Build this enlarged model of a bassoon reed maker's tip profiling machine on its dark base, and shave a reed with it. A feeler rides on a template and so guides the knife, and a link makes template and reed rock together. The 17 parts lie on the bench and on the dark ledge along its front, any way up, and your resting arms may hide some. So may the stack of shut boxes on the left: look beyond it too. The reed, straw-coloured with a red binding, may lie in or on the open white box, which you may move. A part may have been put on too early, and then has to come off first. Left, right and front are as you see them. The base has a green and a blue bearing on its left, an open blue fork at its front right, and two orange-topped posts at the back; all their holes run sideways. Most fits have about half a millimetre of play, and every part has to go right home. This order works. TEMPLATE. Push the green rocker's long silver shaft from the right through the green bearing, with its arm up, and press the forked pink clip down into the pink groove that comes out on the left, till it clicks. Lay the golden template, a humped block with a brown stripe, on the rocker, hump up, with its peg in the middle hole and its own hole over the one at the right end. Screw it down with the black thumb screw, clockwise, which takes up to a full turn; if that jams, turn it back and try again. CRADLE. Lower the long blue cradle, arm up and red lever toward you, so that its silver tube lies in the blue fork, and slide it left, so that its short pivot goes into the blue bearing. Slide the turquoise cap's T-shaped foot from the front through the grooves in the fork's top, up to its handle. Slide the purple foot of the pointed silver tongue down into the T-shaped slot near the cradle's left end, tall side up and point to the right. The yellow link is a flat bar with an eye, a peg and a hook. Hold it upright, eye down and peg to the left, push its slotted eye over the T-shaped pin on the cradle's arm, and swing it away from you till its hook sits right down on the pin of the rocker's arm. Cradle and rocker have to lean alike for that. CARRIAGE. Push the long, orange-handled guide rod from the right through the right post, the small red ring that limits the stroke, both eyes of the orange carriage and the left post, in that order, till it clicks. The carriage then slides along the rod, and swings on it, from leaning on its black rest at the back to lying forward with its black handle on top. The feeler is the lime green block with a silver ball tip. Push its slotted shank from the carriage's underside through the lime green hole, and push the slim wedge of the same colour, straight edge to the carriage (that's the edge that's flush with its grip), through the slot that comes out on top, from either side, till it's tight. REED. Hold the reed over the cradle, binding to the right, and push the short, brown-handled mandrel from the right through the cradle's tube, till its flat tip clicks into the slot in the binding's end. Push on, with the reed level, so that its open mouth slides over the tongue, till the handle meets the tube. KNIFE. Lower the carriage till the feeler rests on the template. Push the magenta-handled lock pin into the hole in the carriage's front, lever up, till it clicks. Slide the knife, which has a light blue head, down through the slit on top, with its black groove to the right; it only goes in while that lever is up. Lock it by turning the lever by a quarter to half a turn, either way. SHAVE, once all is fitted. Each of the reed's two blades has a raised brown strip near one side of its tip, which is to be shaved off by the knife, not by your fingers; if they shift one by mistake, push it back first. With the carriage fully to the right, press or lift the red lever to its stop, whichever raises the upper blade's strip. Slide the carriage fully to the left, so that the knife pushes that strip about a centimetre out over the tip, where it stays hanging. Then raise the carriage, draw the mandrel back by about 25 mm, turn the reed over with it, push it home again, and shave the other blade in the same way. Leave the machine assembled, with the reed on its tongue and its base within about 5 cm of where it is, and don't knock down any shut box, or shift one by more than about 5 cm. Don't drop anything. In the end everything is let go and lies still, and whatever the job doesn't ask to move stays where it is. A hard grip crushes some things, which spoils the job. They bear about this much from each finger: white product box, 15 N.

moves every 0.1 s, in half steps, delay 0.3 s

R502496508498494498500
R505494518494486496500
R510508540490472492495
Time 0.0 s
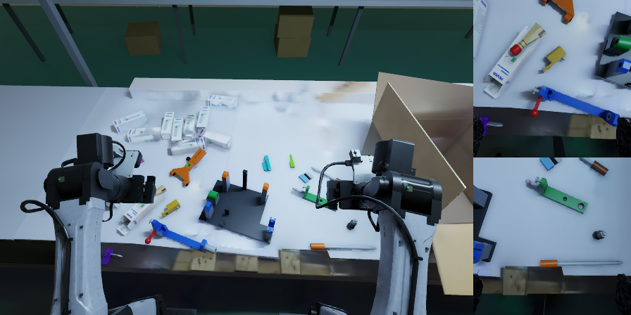C551 R570640329503588547600499496094 L431642336501589545600500499094

R511522556488462491495
R504518538492468492500
R504524542494464494494
R504522550496460494495
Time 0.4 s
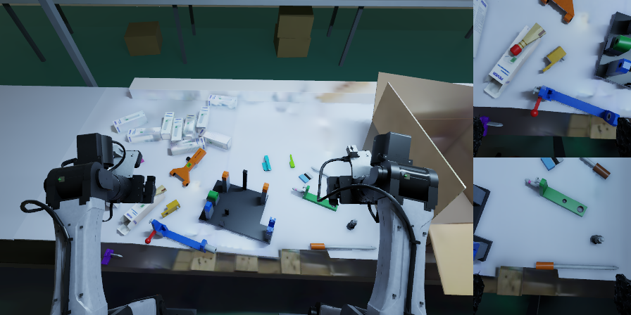C551 R572642334502590543600496503091 L431642336501589545600500499094

R502516546500464496500
R505526556500462496494
R505532556500458496494
R502524550500464498500
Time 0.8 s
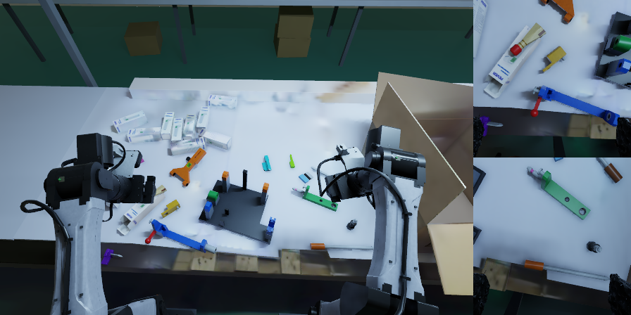C551 R573649340499594535598494520085 L431642336501589545600500499094

R505534556500462498495
R505536558502458500495
R502528550504462500500
R503538552502460502494
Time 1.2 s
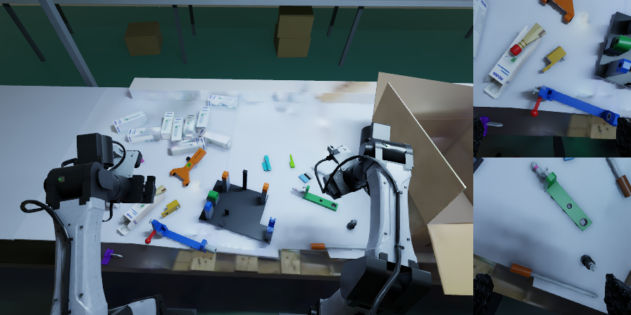C551 R575657347496596529593493537078 L431642336501589545600500499094

R503544552502458502494
R502538548502462502500
R502546546500462504494
R500550546502458504495
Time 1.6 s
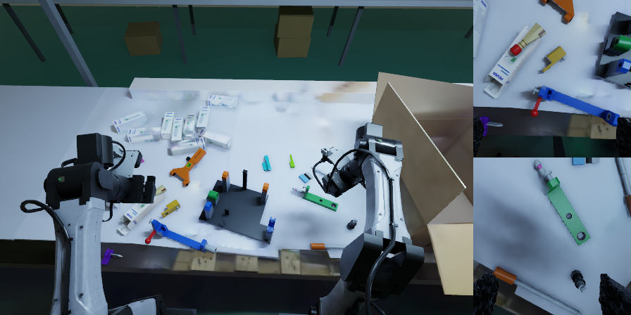C551 R576666354492597524584494553071 L431642336501589545600500499094

R498544542502462506500
R498554540502462506500
R498560540502460508500
R498554538502462508500
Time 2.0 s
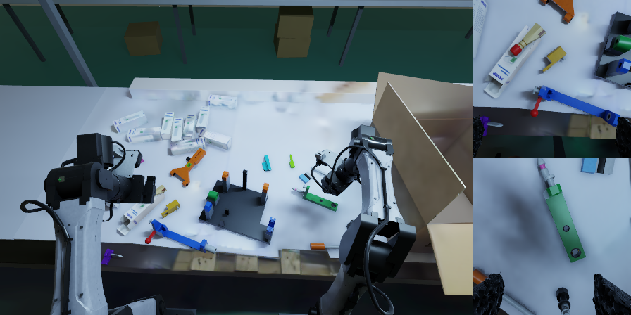C551 R577676360488598519573496568064 L431642336501589545600500499094

R496560534500462508500
R495554530502466508500
R493546526504470510500
R493540522504474510500
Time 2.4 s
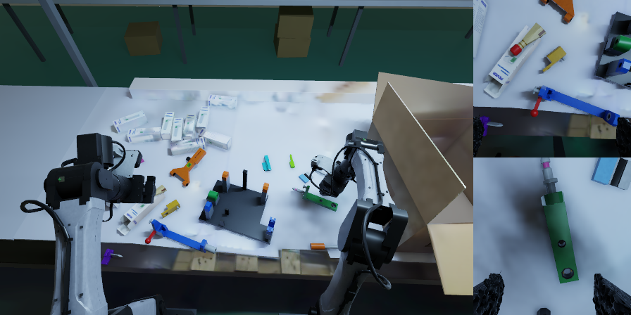C551 R578687364485598514560498580064 L431642336501589545600500499094

R491526516502480510500
R490524510500486510500
R488522509500490510500
R486520509500492510500
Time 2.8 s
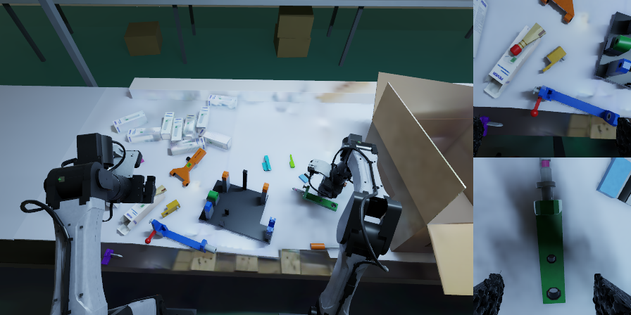C551 R578695368482598512548498588064 L431642336501589545600500499094

R486522505500494510500
R484526501498494510500
R482530497496496510500
R482532495494496510500
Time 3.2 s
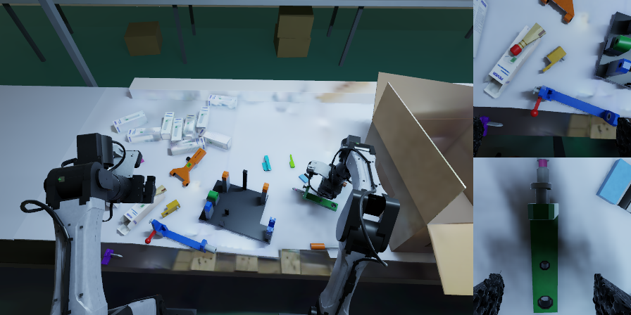C551 R578698370482598512544497590064 L431642336501589545600500499094

R482530495492496510500
R482524493492496510500
R484520491494496510500
R486514491494498510500
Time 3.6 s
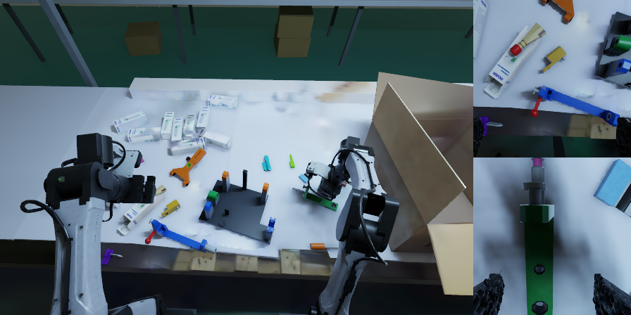C551 R579700371482597514543495590064 L431642336501589545600500499094

R484512491494498510500
R484510491494498510500
R484510491494498510500
R486510491494498510500
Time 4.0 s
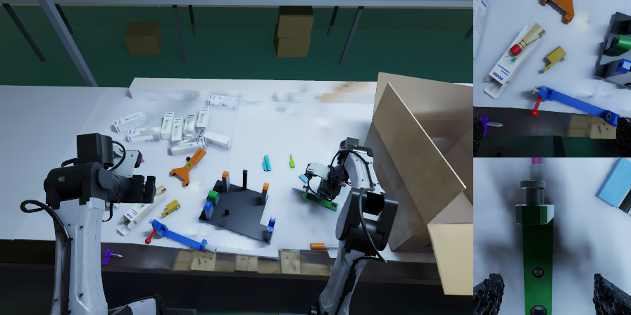C551 R579701371482597513543496590064 L431642336501589545600500499094

R488510491494498508500
R492506490494500504500
R494502490
R498500490
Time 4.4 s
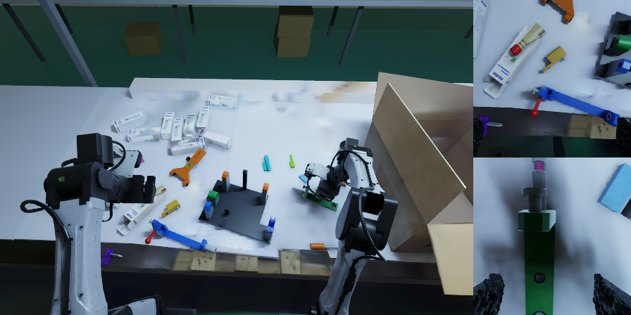C551 R577702371479597513542497591064 L431642336501589545600500499094

R500500494
R500500496
hold
hold
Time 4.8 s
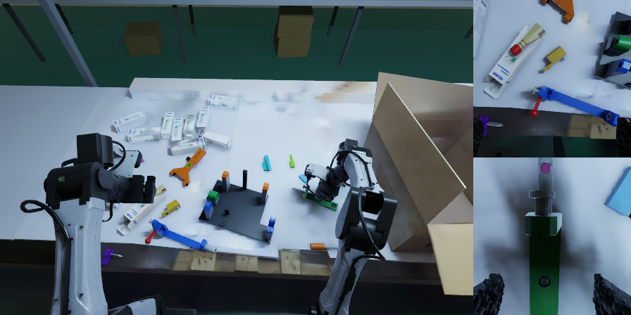C551 R577703370478597511542499591064 L431642336501589545600500499094

hold
R498514500500500500494
R492528500500500500494
R490540502
R491540514506500498500
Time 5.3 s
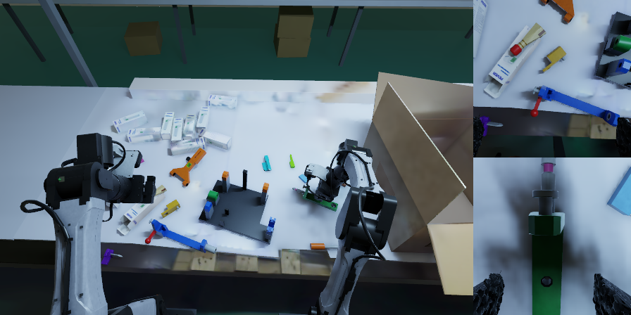C551 R577703370477597510542500591063 L431642336501589545600500499094

R491528522510500498500
R491524526510500498500
R493522528510500498500
R495522526508502498500
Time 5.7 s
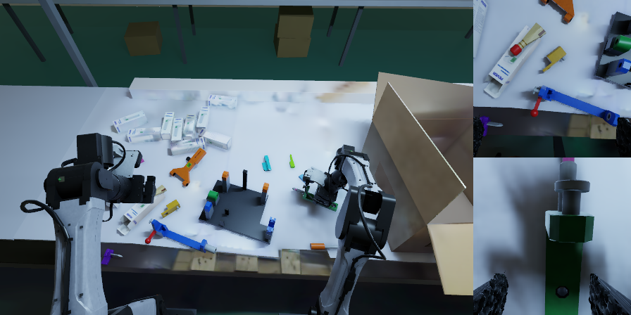C551 R575709367476597507542504591059 L431642336501589545600500499094

R493522522508502498500
R495516520508502498500
R493514520508502498500
R495514524508502498500
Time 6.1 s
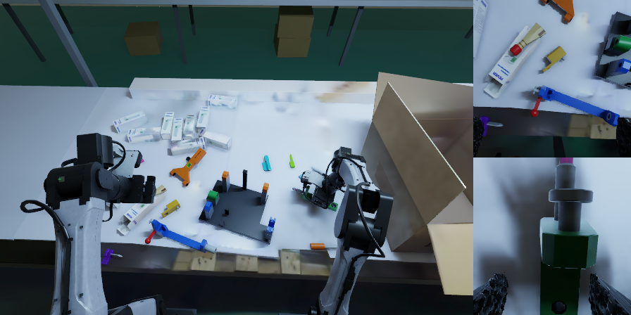C551 R575712368477597508542503591059 L431642336501589545600500499094

R495516522506502498500
R495514520506500500500
R495510518
R497504518506500498500
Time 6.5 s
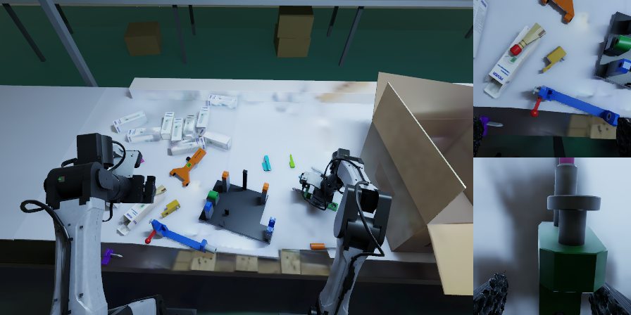C551 R574714368477597508542502591059 L431642336501589545600500499094

R497502518506500498500
R497502518506500498500
R497502514506500500500
R501500512
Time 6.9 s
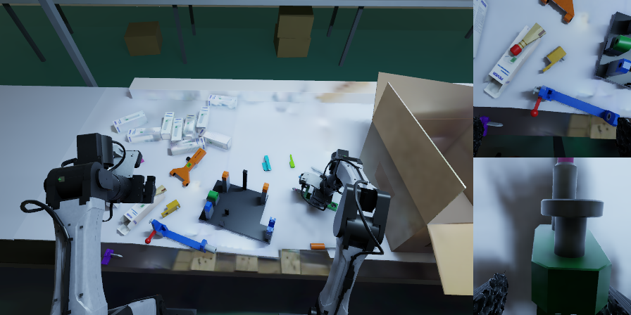C551 R574715368477597508542502591059 L431642336501589545600500499094

R500498508
hold
hold
R500498500500502500460
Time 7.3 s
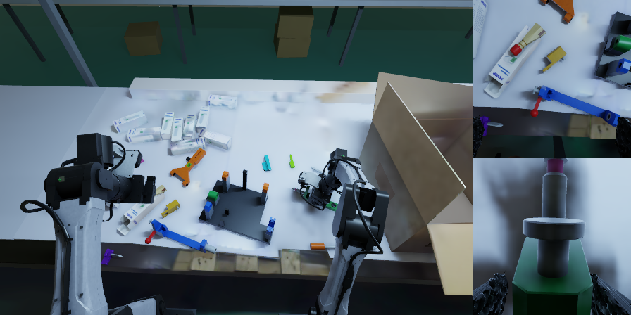C551 R573716370477597510542500591059 L431642336501589545600500499094

R500500500500500500460
R500500500500500500461
R500500498500500500472
R500500498500500500471
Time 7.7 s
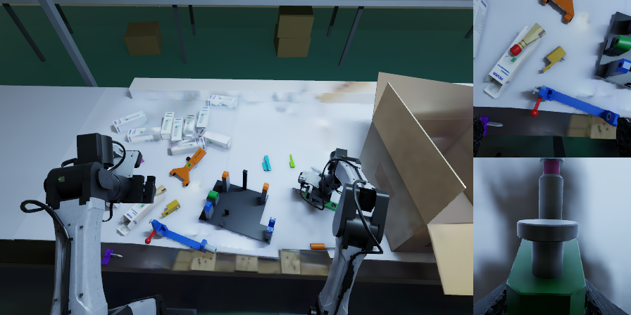C551 R573715371477597511542500591035 L431642336501589545600500499094

R500500498500500500471
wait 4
R500482498
R500466498
R484440499502498498490
R468416502504496494490
R432388501511492489490
R408364504521490483490
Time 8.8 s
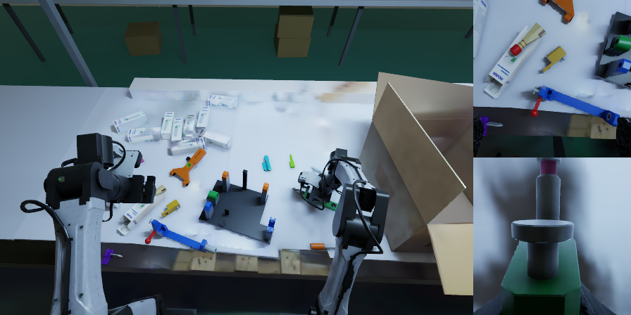C551 R573716370477597511542500591030 L431642336501589545600500499094

R402352499529490481490
R407366485527494481490
R433396479523498483490
R453418482519502483490
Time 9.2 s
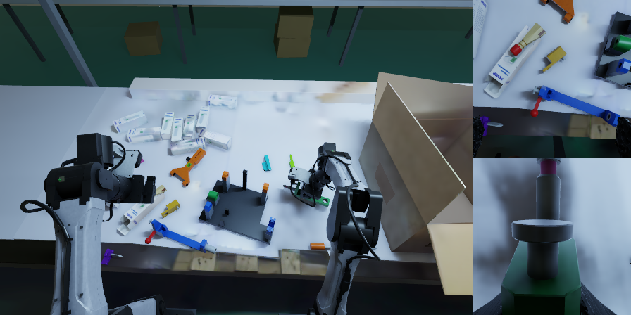C551 R560706371478597513536496593030 L431642336501589545600500499094

R465428486519504485490
R469428485521504487490
R467426484523502489490
R457424476522498493490
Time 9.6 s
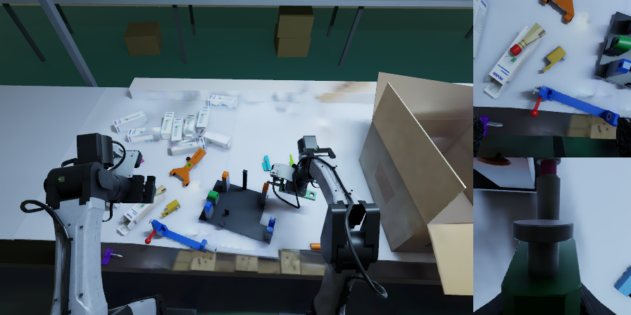C551 R545693367482596520530486594030 L431642336501589545600500499094

R448434466518496495490
R454450466514500493490
R462460464512504493490
R460460466512504495490
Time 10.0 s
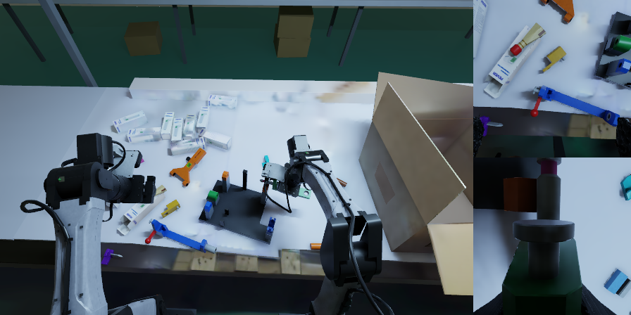C551 R537686365484595527528478593030 L431642336501589545600500499094

R447462473512502501490
R433466481512500507490
R422478498509496514490
R431488513507498516490
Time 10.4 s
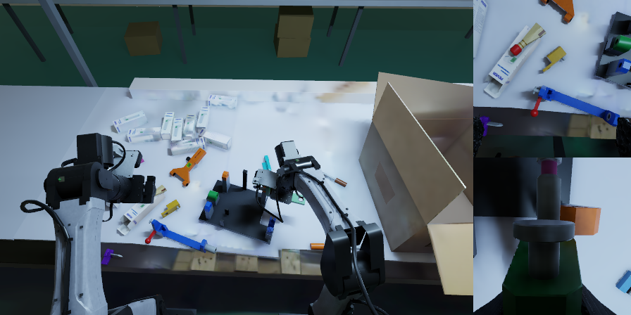C551 R533686358490596527528477593030 L431642336501589545600500499094

R447498529505504516490
R448510537501506514490
R442514537501504514490
R434506539503502516490
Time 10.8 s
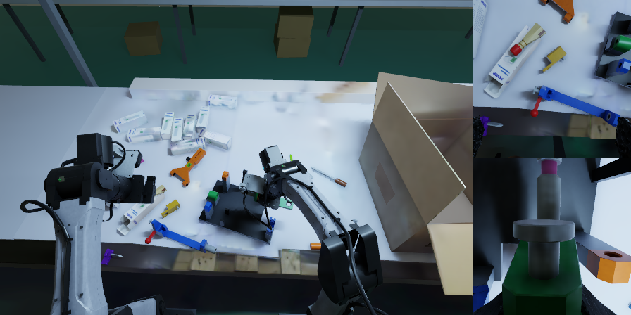C551 R521687354485596524526480595030 L431642336501589545600500499094

R432502541505502518490
R430504543505504518490
R438506537503504516490
R445508531503504514490
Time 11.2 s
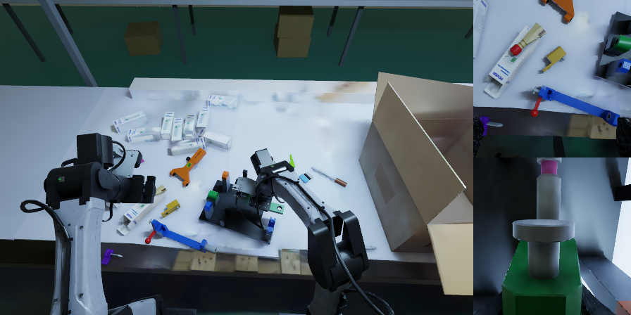C551 R514695355481597516528489595030 L431642336501589545600500499094

R457504526502504510490
R465502526502504508490
R473492527506504506490
R477490527506504506490
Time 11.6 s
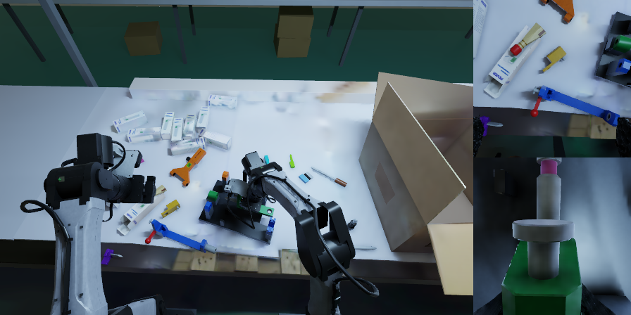C551 R507702355477597511529496596030 L431642336501589545600500499094

R479488525506504504490
R479490525506502504490
R481490525506502504490
R481490525506502504490
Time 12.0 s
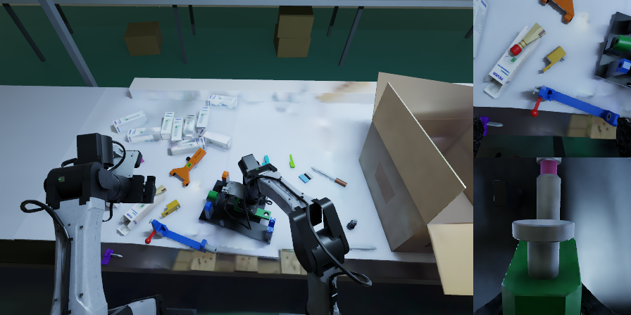C551 R505706354477597508531500595030 L431642336501589545600500499094

R479488525506502504490
R479486525508502504490
R479482525508500504490
R481478527510500506490
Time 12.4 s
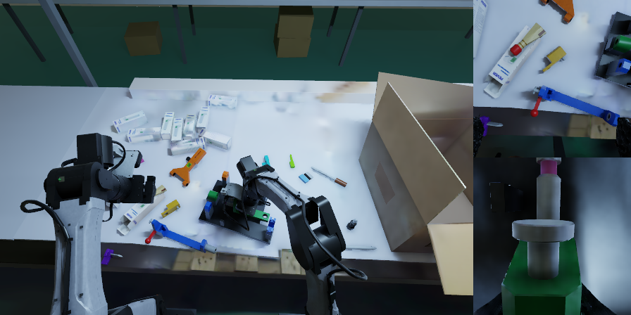C551 R504708354477597505532502595030 L431642336501589545600500499094

R483476529510500506490
R485476529510502506490
R485476529510502504490
R485476529510500504490
